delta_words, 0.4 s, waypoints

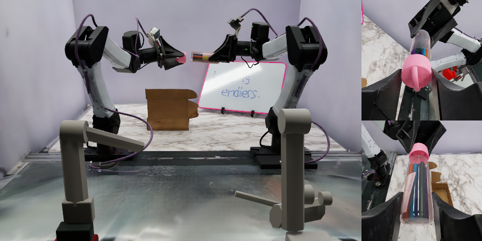R 123 135 1308, -100 -5 3, 3 -1 100, 41. L -4 138 1312, 96 -15 22, 5 -71 -71, 43. Camera 461, 0 29 96, 100 0 0

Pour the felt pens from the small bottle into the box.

R right 5 down 4 near 1 tipnear 1 close 41 L left 2 near 3 tipaway 0 close 43
